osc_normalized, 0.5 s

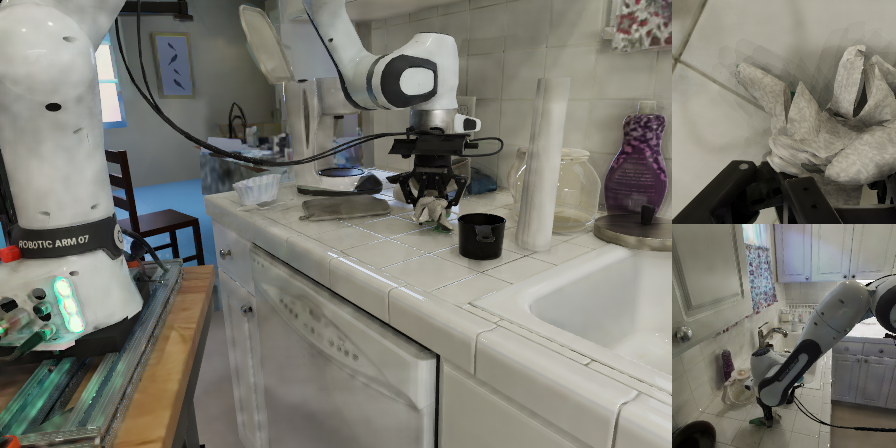R 578 226 17, 1 0 -100, -84 54 -1, 40. Camera 264 -629 282, 13 95 -28, 99 -15 -4

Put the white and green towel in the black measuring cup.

[-0.005, -0.001, 0.022, 0.000, 0.008, -0.002, 1.00]
